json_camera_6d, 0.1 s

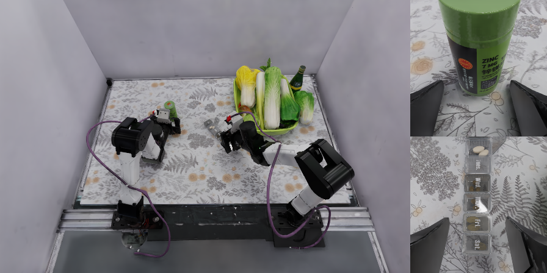R 102 9 1024, -51 -31 80, 80 -52 31, 65. L -170 -85 1145, 18 -78 59, 98 13 -13, 80. Camera 943, -3 -52 -85
{"right": {"position": [0.102, 0.009, 1.024], "rotation": [-0.320, -0.796, -0.514, 0.798, -0.519, 0.307], "gripper": 0.065}, "left": {"position": [-0.170, -0.085, 1.145], "rotation": [-0.028, -0.606, -0.795, 0.983, 0.129, -0.134], "gripper": 0.080}}

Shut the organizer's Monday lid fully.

{"right": {"position": [0.102, 0.009, 1.024], "rotation": [-0.321, -0.795, -0.515, 0.797, -0.520, 0.306], "gripper": 0.065}, "left": {"position": [-0.175, -0.064, 1.096], "rotation": [-0.019, -0.593, -0.805, 0.983, 0.138, -0.124], "gripper": 0.076}}
